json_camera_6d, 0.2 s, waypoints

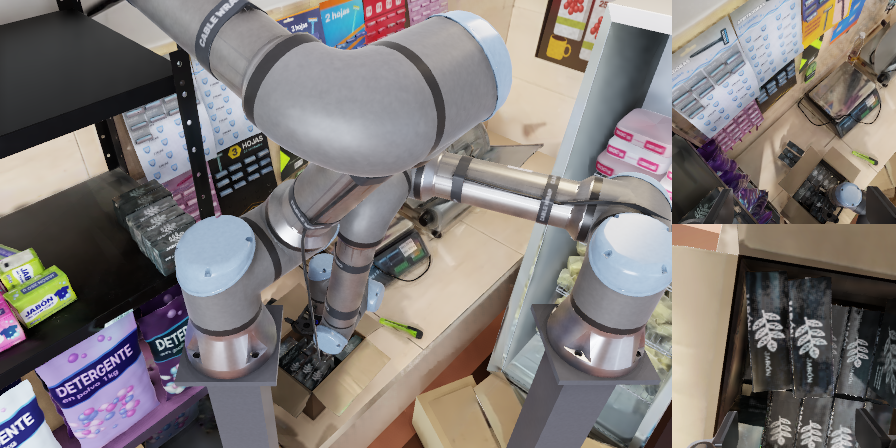R -39 348 1530, -3 79 61, -86 -33 39, 81. L -241 -356 953, 1 37 93, 100 -3 0, 87. Camera 1423, 0 -76 -64
{"right": {"position": [-0.039, 0.348, 1.530], "rotation": [-0.505, 0.514, -0.693, -0.863, -0.326, 0.386], "gripper": 0.081}, "left": {"position": [-0.241, -0.356, 0.953], "rotation": [-0.024, -0.930, 0.366, 1.000, -0.026, -0.001], "gripper": 0.087}}

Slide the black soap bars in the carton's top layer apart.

{"right": {"position": [-0.046, 0.368, 1.536], "rotation": [-0.474, 0.439, -0.763, -0.877, -0.309, 0.368], "gripper": 0.087}, "left": {"position": [-0.241, -0.356, 0.953], "rotation": [-0.024, -0.930, 0.366, 1.000, -0.026, -0.001], "gripper": 0.087}}
